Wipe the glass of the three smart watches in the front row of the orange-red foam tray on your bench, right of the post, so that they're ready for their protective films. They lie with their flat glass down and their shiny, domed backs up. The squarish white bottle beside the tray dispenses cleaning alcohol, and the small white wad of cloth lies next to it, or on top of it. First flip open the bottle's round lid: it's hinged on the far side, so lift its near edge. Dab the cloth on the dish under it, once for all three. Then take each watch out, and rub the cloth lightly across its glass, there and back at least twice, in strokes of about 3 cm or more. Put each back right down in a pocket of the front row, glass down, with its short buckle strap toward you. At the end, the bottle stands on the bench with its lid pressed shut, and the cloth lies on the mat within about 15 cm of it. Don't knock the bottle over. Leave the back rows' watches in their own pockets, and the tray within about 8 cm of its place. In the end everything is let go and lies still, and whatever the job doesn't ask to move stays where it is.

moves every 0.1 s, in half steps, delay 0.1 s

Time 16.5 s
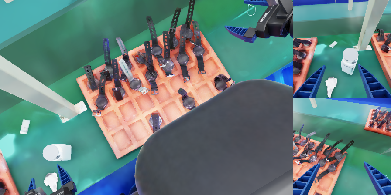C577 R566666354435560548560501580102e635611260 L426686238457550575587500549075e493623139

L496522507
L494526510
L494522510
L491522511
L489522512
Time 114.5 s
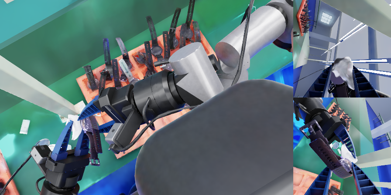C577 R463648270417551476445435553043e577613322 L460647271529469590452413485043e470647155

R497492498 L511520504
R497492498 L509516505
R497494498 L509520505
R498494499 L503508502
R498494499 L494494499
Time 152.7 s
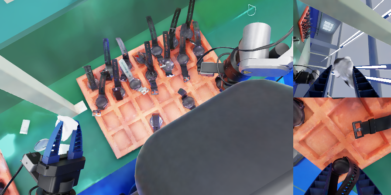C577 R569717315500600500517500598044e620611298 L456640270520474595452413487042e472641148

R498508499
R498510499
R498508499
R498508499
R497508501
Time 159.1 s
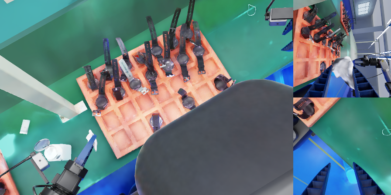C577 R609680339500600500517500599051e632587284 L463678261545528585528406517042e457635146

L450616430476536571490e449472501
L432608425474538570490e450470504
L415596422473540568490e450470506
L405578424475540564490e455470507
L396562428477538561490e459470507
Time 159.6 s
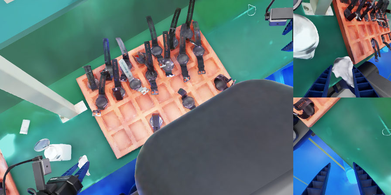C577 R609680339500600500517500599051e632587284 L446706242536573557584448513042e444628147

L392546435477536556490e463472509
L396530444480532548490e466474508
L406518456484528541490e473476508
L419510464486522533490e478480506
L441504474488516525490e484484505
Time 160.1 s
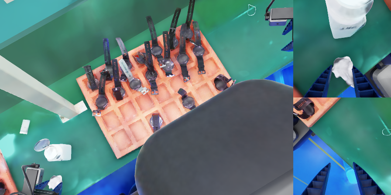C577 R609680339500600500517500599051e632587284 L421716227512593535599491491042e436622149

L465500485494510515490e491490504
L487498495497504505490e497496501
L497500498
hold
hold
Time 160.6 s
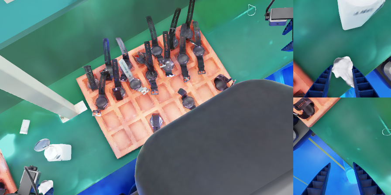C577 R609680339500600500517500599051e632587284 L415716224505595530599500485042e434621150

hold
L494510510e501516507
L492532530e502546524
L497540537e503552531
L503522523e502528517
L502504505
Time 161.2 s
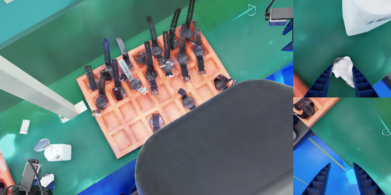C577 R609680339500600500517500599051e632587284 L413722229504595530599500485042e434627154

hold
hold
hold
L501502498500500500534
L501502498500500500534
L501500498500500500528
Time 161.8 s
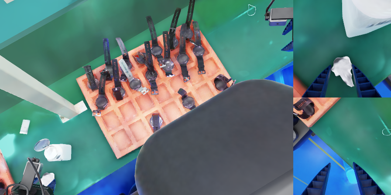C577 R609680339500600500517500599051e632587284 L413722230504595530599500485057e434628154

L500500500500500500509
hold
hold
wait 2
L500486500
L500470500
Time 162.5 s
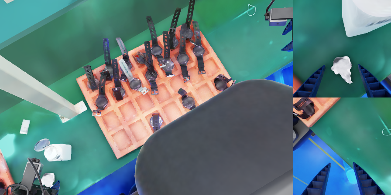C577 R609680339500600500517500599051e632587284 L414721230505595530599500485076e434626153

L498432499
L498402499
L496392500
L498394496
L498392496
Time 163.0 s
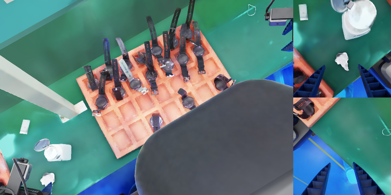C577 R609680339500600500517500599051e632587284 L414698230505595530599499485076e431615150

L497392498
L496438500
L497482501
hold
hold
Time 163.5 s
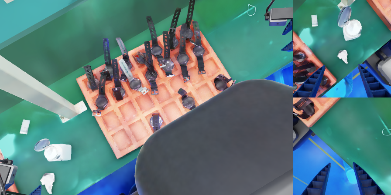C577 R609680339500600500517500599051e632587284 L413685230504595531599500485076e431608147

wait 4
L500500504503500499500e505510498
L501500519510502499500e515534497
L504500541523502497500e531566499
L512500560531502494500e543594506
L519500575533502494500e550612521
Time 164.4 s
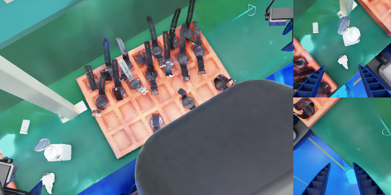C577 R609680339500600500517500599051e632587284 L414685235507591540599500483076e435617148

L529496590537504491500e552616538
L539492598537508491500e553610553
L542490593534508492500e547594559
L540486580529508493500e538570554
L526490551516506495500e523542536
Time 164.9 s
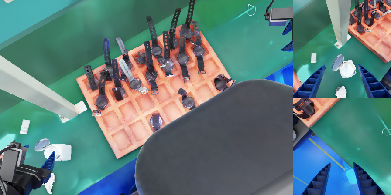C577 R609680339500600500517500599051e632587284 L424683258516573566597500476076e447643158

L511496522508502498500e509518517
L502500505
hold
hold
hold
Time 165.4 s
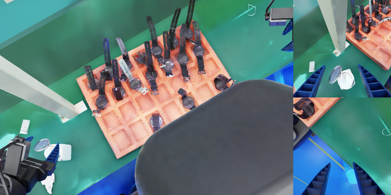C577 R609680339500600500517500599051e632587284 L425682261517571569597500475076e450646161

L501512503
L502524501
L503524499e490484485
L509508492e487474474
L518496480
L521490482
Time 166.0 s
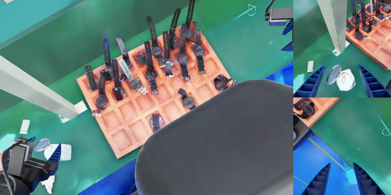C577 R609680339500600500517500599051e632587284 L426685260517570569597500476076e450644158

L519488483
L520486481e506478473
L516490484e500476475
L513500482
L515506478
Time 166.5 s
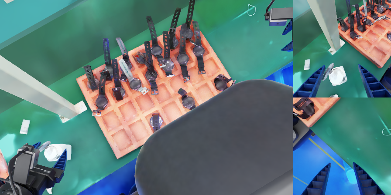C577 R609680339500600500517500599051e632587284 L431683256517570569597500475076e453640152

L517506478
L517506478
L513504482
L511512485
L512518486
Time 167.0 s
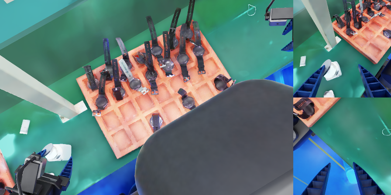C577 R609680339500600500517500599051e632587284 L435684251517570569597500475076e459638148

L517522487
L513524489
L509524492
L506520494
L505514496
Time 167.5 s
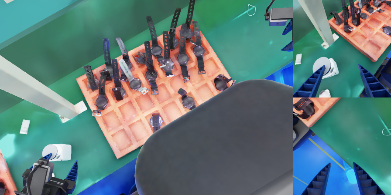C577 R609680339500600500517500599051e632587284 L438690248517570569597500475076e464639147

L502508497
L501508498
L500506500
hold
L502486501
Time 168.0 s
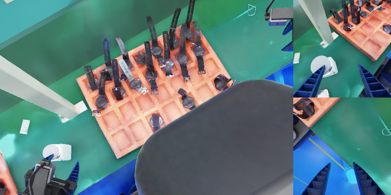C577 R609680339500600500517500599051e632587284 L438691248517570569597500475076e464638147

L502472501
L506446490
L511428476
L515414465
L521408459
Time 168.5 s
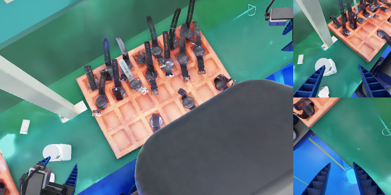C577 R609680339500600500517500599051e632587284 L440678246518570569597499476076e464634144

L510448474
L499488490
hold
hold
hold
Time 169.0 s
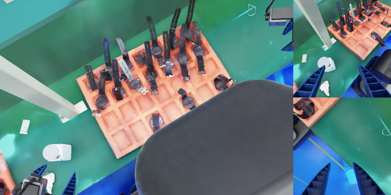C577 R609680339500600500517500599051e632587284 L442669242517570569597500476076e466628140

hold
hold
hold
hold
hold
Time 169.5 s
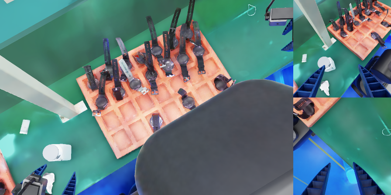C577 R609680339500600500517500599051e632587284 L442669241517570569597500475076e466628140

hold
hold
hold
hold
hold
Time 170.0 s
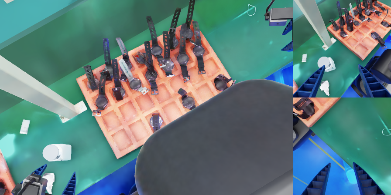C577 R609680339500600500517500599051e632587284 L442669241517570569597500475076e466628140

done
